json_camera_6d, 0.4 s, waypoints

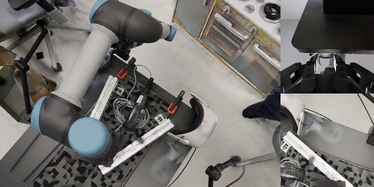R -138 -202 1168, -46 34 -82, 79 58 -20, 32. Camera 1073, 0 -32 -95
{"arm": {"position": [-0.138, -0.202, 1.168], "rotation": [-0.411, 0.738, 0.536, 0.786, 0.584, -0.201], "gripper": 0.032}}

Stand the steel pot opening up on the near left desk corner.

{"arm": {"position": [-0.136, -0.201, 1.168], "rotation": [-0.412, 0.737, 0.536, 0.786, 0.585, -0.200], "gripper": 0.060}}
